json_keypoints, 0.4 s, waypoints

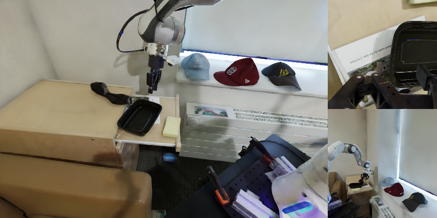R 651 62 73, -18 22 -96, -58 77 28, 53. Camera 81 410 506, 62 -46 -64, -55 -83 7
{"arm": {"points": [672.8, 36.4, 188.3, 671.9, 34.5, 62.9, 629.9, 90.2, 83.4]}}

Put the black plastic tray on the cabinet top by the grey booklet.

{"arm": {"points": [664.4, 55.7, 114.0, 662.1, 58.8, -9.6, 627.9, 105.4, 6.7]}}
